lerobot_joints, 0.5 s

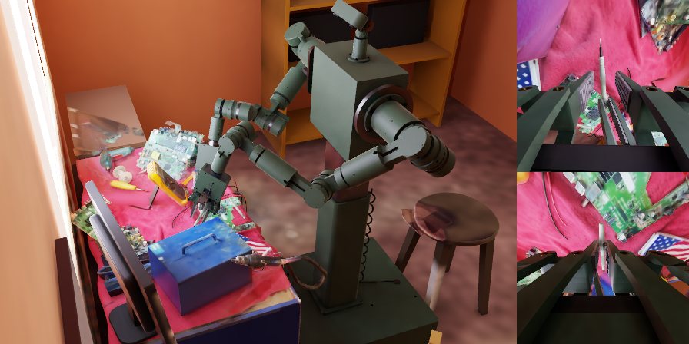R joints 145 -115 51 65 18 -97 2, 516 -39 95, 28 26 -92, -76 65 -5, 10. L joints -130 -119 130 -65 -8 91 -100, 546 2 92, 24 -28 -93, 71 -61 36, 34. Camera 879 1468 1289, -29 -77 -56, -94 35 0
{"right_j1.pos": 145.2, "right_j2.pos": -115.0, "right_j3.pos": 50.8, "right_j4.pos": 64.7, "right_j5.pos": 18.5, "right_j6.pos": -97.3, "right_j7.pos": 1.8, "right_grip.pos": 12, "left_j1.pos": -130.3, "left_j2.pos": -119.2, "left_j3.pos": 130.1, "left_j4.pos": -65.2, "left_j5.pos": -7.6, "left_j6.pos": 91.5, "left_j7.pos": -99.8, "left_grip.pos": 40}

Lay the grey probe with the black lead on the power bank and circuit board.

{"right_j1.pos": 145.3, "right_j2.pos": -114.8, "right_j3.pos": 50.5, "right_j4.pos": 64.7, "right_j5.pos": 18.8, "right_j6.pos": -97.2, "right_j7.pos": 2.2, "right_grip.pos": 0, "left_j1.pos": -129.6, "left_j2.pos": -119.1, "left_j3.pos": 130.4, "left_j4.pos": -65.1, "left_j5.pos": -7.1, "left_j6.pos": 90.9, "left_j7.pos": -100.3, "left_grip.pos": 16}
